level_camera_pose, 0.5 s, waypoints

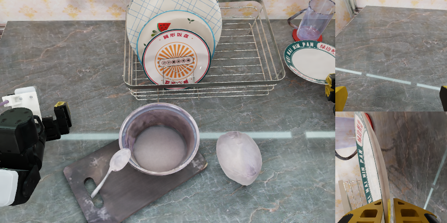R 418 639 483, -13 53 84, 4 85 -53, 5. L -314 623 389, -22 39 89, 97 3 23, 93. Camera 707, 0 85 52, 100 0 0
R605660371487553584504585447005 L422656347478539589597503523093

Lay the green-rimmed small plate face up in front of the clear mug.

R604667373492551586506586449000
